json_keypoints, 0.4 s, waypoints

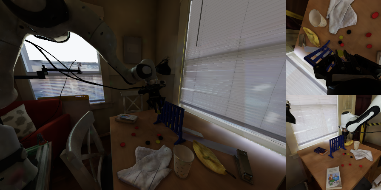R 645 -212 209, 5 -28 -96, -25 92 -28, 30. Camera 196 -511 453, 69 69 -24, 71 -71 0
{"arm": {"points": [639.7, -178.0, 324.3, 651.9, -235.1, 216.5, 639.1, -188.6, 202.2]}}

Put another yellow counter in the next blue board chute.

{"arm": {"points": [621.7, -221.0, 382.4, 666.2, -255.1, 275.8, 668.7, -235.5, 272.5]}}
